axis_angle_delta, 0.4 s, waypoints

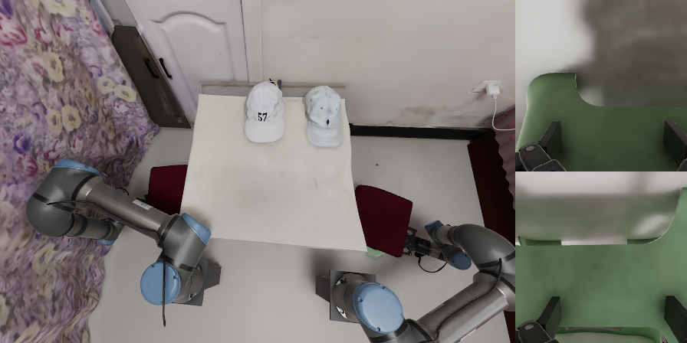R 279 -639 98, 31 91 -28, -95 32 1, 88. L 317 647 83, 5 -43 -90, 99 13 -1, 88. Camera 81 -3 1485, 34 7 -94, 9 -100 -4

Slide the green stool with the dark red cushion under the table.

right position: 0.2 0.1 0.1; rotation: 0.61 -0.51 -0.60 0.6
left position: 0.2 -2.8 0.2; rotation: -0.24 -0.12 0.96 3.4
